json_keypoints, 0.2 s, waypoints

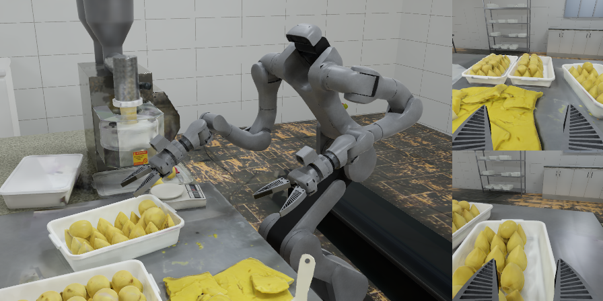R 631 -169 162, 89 7 -45, 8 -100 0, 93. L 349 265 212, 94 1 -35, 2 -100 1, 119. Base. Camera 1143 1319 865, -49 -80 -34, -85 52 0
{"right": {"points": [524.7, -177.6, 216.2, 626.5, -112.4, 161.8, 635.8, -225.0, 161.5]}, "left": {"points": [236.6, 263.7, 254.0, 350.3, 195.7, 212.7, 347.6, 334.9, 210.8]}, "base": [0.0, 0.0, 0.000]}

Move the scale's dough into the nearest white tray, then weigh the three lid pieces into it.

{"right": {"points": [380.5, -259.7, 207.7, 482.5, -195.1, 151.7, 490.6, -310.1, 152.3]}, "left": {"points": [236.5, 263.7, 254.1, 350.1, 195.7, 212.8, 347.5, 334.9, 210.9]}, "base": [-0.1, 0.0, 0.000]}
